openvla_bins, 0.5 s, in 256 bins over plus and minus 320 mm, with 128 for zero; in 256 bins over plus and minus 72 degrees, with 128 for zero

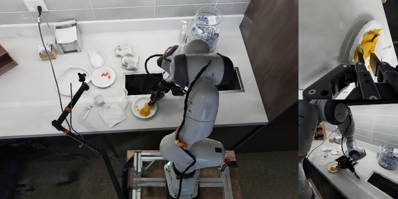R 10 25 1364, -59 75 30, -46 0 -89, 17. Camera 1257, 0 -45 -89

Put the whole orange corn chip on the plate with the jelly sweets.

128 128 128 128 127 129 19
